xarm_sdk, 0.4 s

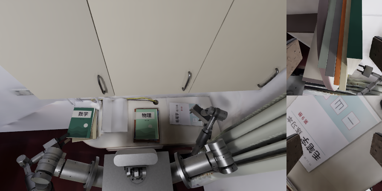R 369 -461 156, 29 -4 -96, -68 -71 -18, 78. L 280 559 36, 67 -70 -24, 16 -18 97, 78. Camera -97 -20 1296, 51 -3 -86, -5 -100 1
right.set_servo_cartesian([368.7, -460.8, 156.3, -169.1, -13.4, -46.5])
right.set_gripper_position(849)
left.set_servo_cartesian([279.7, 559.0, 35.9, 104.0, -0.6, 43.7])
left.set_gripper_position(850)

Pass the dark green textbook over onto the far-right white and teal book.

right.set_servo_cartesian([369.7, -462.5, 158.3, -169.2, -13.5, -46.6])
right.set_gripper_position(841)
left.set_servo_cartesian([290.8, 547.9, 52.3, 90.5, -0.4, 43.8])
left.set_gripper_position(846)
